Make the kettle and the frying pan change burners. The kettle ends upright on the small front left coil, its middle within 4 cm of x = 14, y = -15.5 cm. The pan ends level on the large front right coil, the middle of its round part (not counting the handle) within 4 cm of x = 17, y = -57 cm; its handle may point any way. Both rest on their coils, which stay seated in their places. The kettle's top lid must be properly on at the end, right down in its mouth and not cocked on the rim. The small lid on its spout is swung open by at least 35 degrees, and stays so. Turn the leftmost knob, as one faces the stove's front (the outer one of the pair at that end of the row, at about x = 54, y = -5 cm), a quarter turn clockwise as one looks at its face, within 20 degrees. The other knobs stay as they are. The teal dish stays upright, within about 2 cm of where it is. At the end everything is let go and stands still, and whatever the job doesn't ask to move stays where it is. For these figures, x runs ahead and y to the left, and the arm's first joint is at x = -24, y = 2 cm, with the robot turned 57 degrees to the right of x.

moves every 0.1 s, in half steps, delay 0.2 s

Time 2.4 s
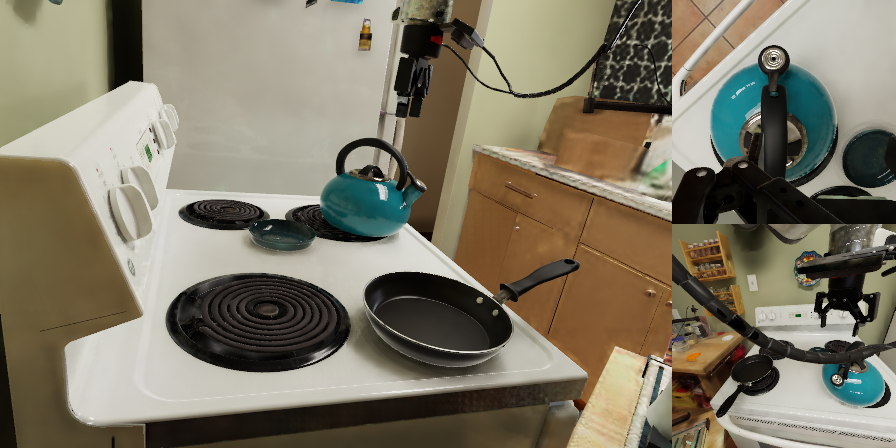C519 R536521476499600498459497409087e631451402

R484492543
R487492536
R490492531
R490492529502496496500
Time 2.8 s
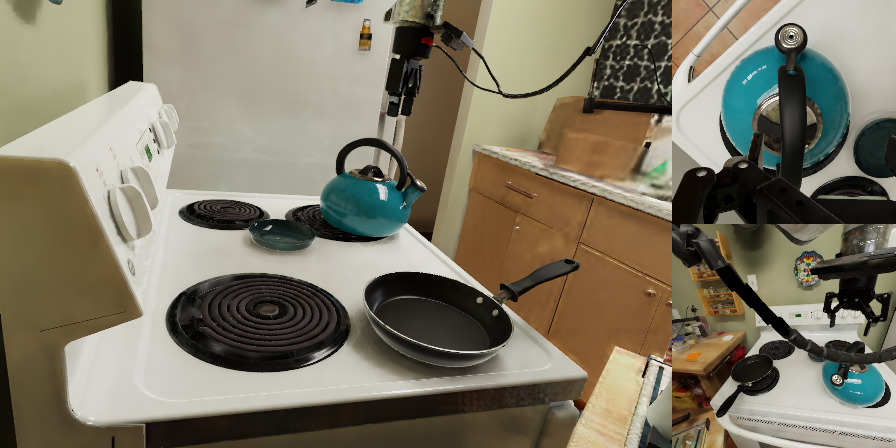C519 R533522482498600499459498409087e627454406

R490492529
R492492530
R496490527
R500490522
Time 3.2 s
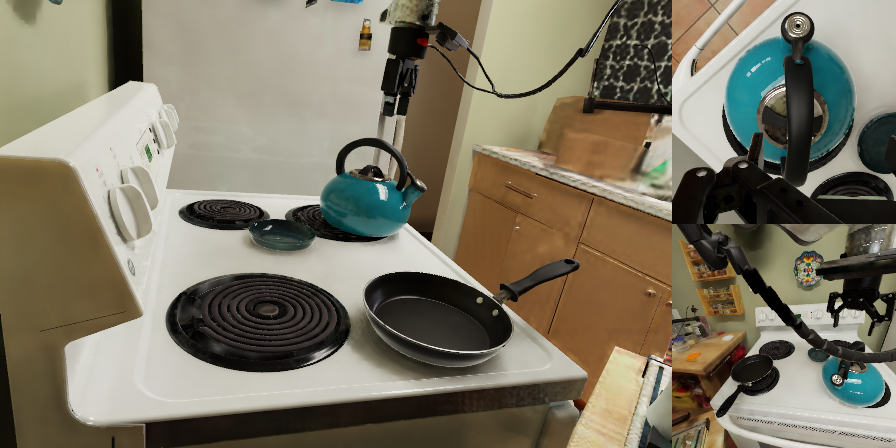C519 R531522485498600499460498408087e625455408

R502490519
R504490515
R505490513
R505490513
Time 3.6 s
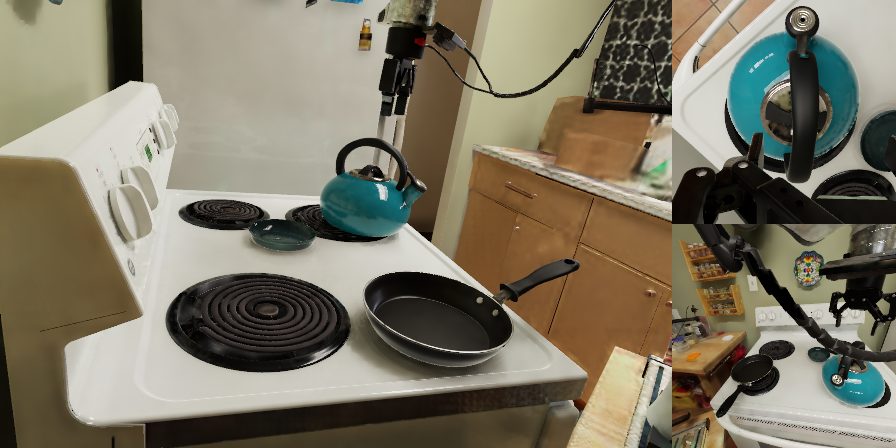C519 R531522486498600499460498408087e623456409

R503492512
R500496509
R500500504
hold
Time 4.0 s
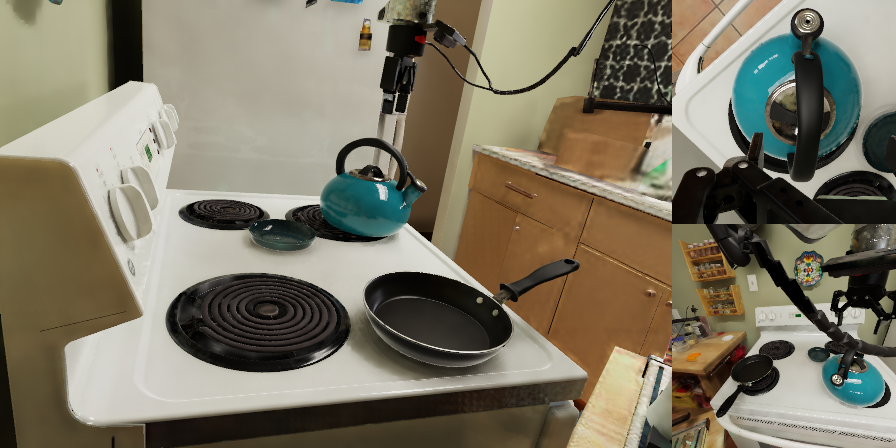C519 R531521488499600499461499408087e623456409

hold
hold
hold
hold
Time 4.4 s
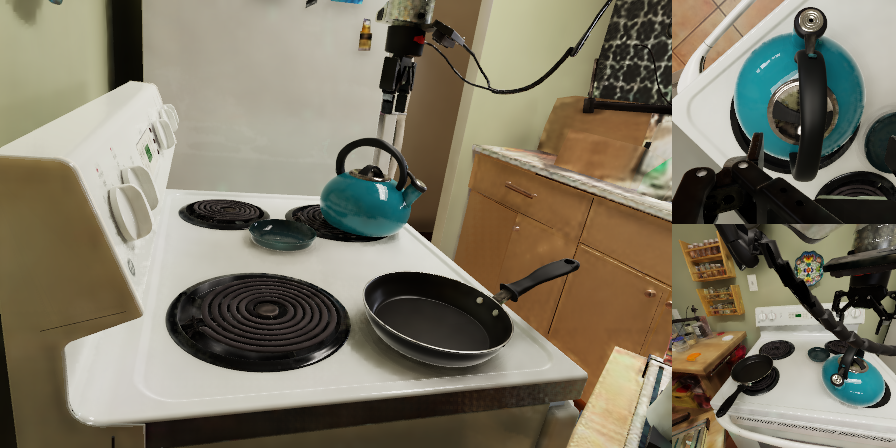C519 R531521488500600499461499408087e622456410

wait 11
R490514502500500500478
R477532507500500500478
R468560511500502500481
R462586515500502500492
R464582516
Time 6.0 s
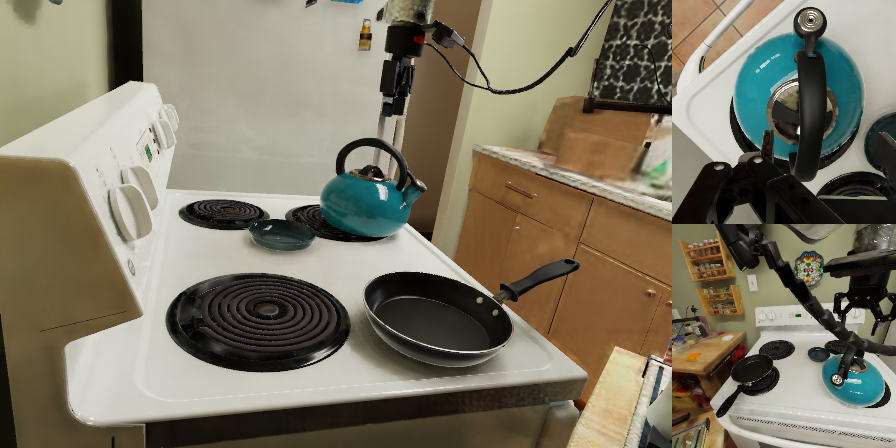C519 R531522488500600499461499408069e622457410

R474576512
R480566508
R487552505
R490542502
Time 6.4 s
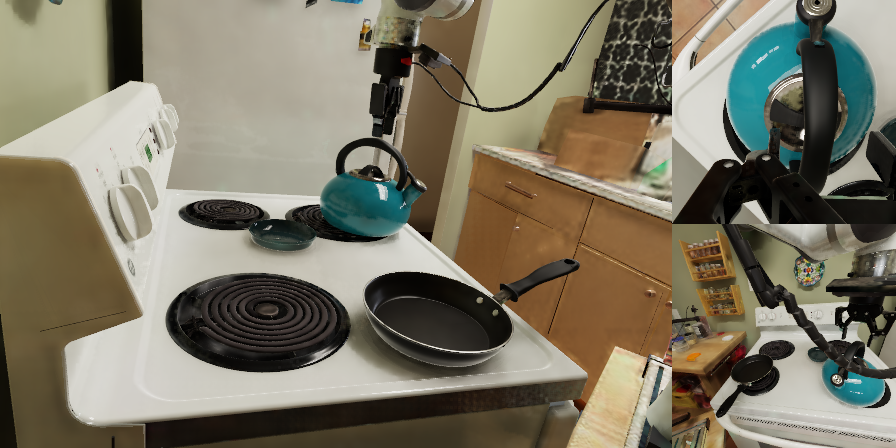C519 R527533490501600499462499408066e618459413

R490530502
R490522502
R490518502
R490518502
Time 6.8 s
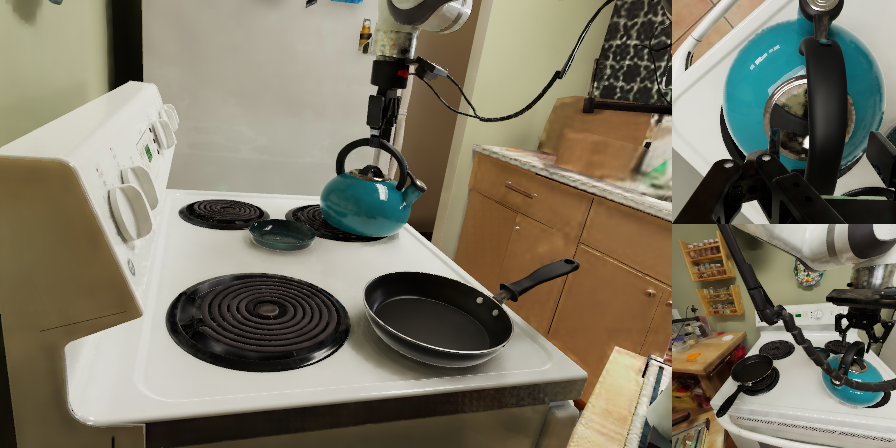C519 R527537490501600498461499408066e618460413

R490516502503504504460
R490514502503504504460
R491512500503504504460
R493512501501504503460
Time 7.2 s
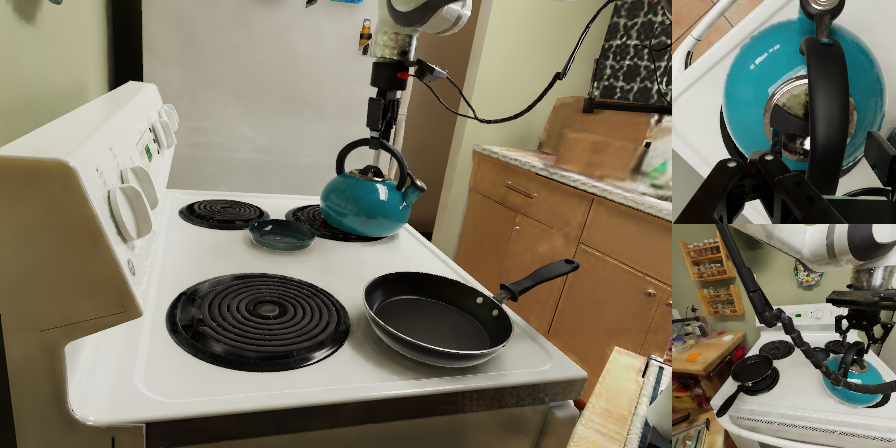C519 R527538490501600499461499408057e618460413

R494510499501504503460
R496510500501504503468
R496508500501502503475
R496508500501502503475
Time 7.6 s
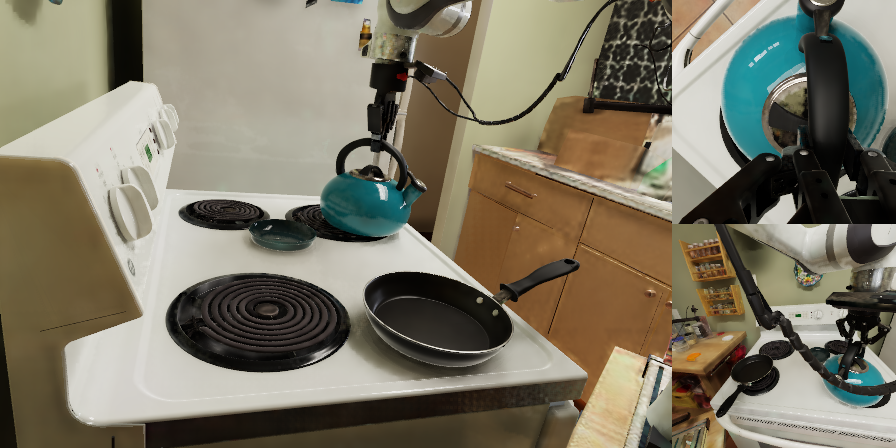C519 R526539490500600499461499408025e618460413

R496508500499502502475
R496508500
R496508500
R496508500
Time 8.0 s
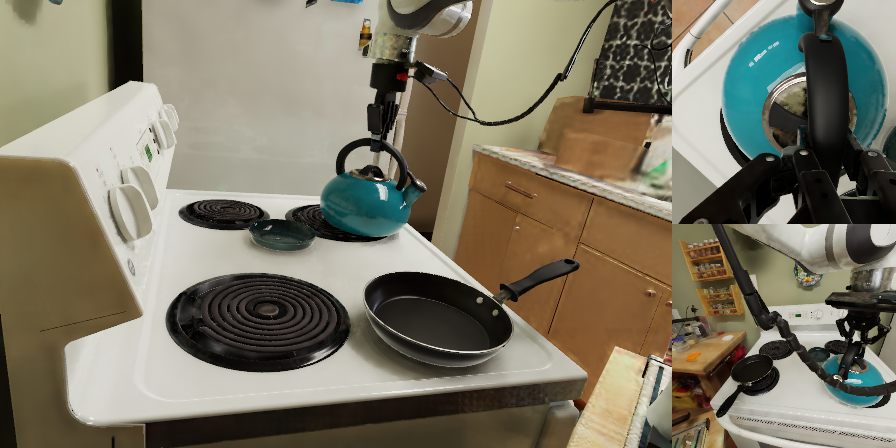C519 R526539490500600500460499408025e618459413

R496508500
R496484500
R496460500
R496444500
R496428500
R496428500
R496432500
R496440500
R497446501
R498448499
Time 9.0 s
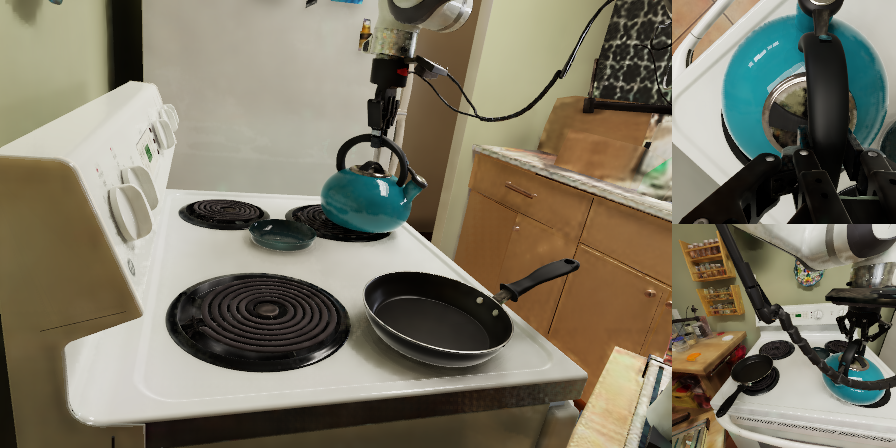C519 R526536490500600499460499408025e618459413

R497448501
R497452501
R497462501
R499478502
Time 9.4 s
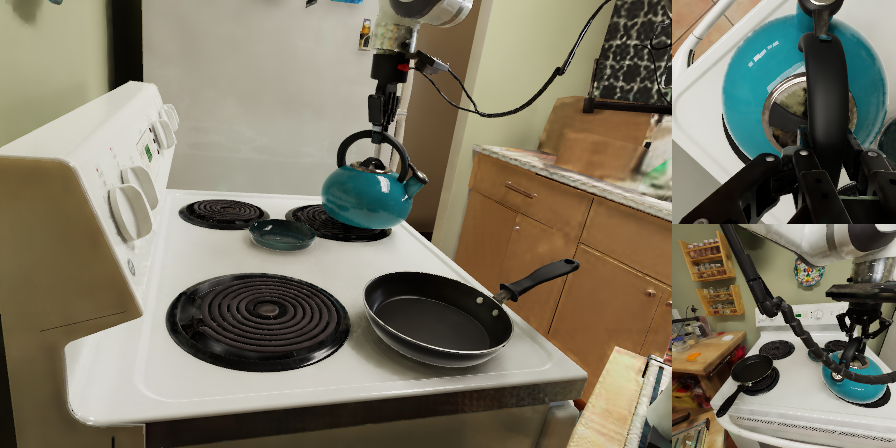C519 R526533490500600499460499408025e618459413

R500494500
hold
R500508500
R500508500
